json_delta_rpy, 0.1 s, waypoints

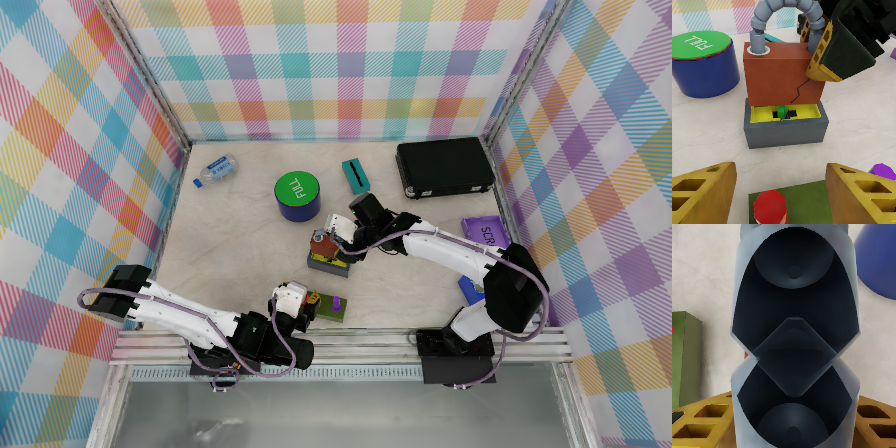R 235 -4 140, 20 58 -79, 96 -29 3, 40. L 105 91 153, 86 -38 -34, -40 -92 0, 51. Camera -172 1 967, 50 1 -87, -1 -100 -1

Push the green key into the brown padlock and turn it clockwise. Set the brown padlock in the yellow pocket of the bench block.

{"right": {"position": {"x": 0.5, "y": 0.6, "z": -3.3}, "rotation": {"roll": -0.2, "pitch": 0.1, "yaw": 0.0}, "grip": 0.00}, "left": {"position": {"x": 0.1, "y": -0.2, "z": 0.0}, "rotation": {"roll": -0.2, "pitch": 0.2, "yaw": 0.1}, "grip": 0.56}}
